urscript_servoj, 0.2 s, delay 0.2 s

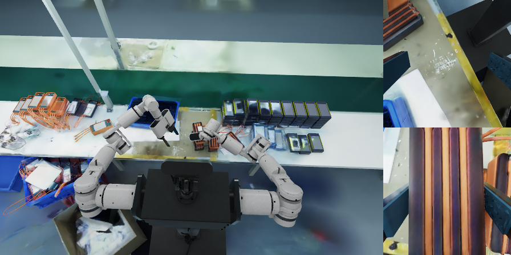R joints -38 97 32 -77 19 90 48, 503 -50 105, 49 9 -86, 20 -98 1, 67. L joints -147 -89 145 -67 -73 94 61, 437 122 161, -28 -38 -88, -89 46 8, 94. Camera -181 -25 1349, 51 2 -86, 4 -100 0
servoj([-0.6577, 1.6909, 0.5655, -1.3452, 0.3229, 1.5767, 0.8361]) # right
rq_move(73) # right
servoj([-2.5635, -1.5604, 2.5390, -1.1636, -1.2699, 1.6447, 1.0723]) # left
rq_move(0) # left

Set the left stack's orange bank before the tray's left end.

servoj([-0.6595, 1.6848, 0.5654, -1.3502, 0.3221, 1.5744, 0.8384]) # right
rq_move(183) # right
servoj([-2.5741, -1.6063, 2.5801, -1.0917, -1.2894, 1.5680, 1.2102]) # left
